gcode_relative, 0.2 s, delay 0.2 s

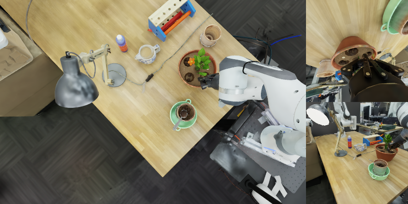R 515 12 126, 56 7 -83, 26 93 25, 0. Camera 578 331 1051, 6 -7 -100, -77 -64 0

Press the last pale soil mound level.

G91 G1 X-3.8 Y0.8 Z3.0 A0.4 B0.1 C-0.2 S0.0
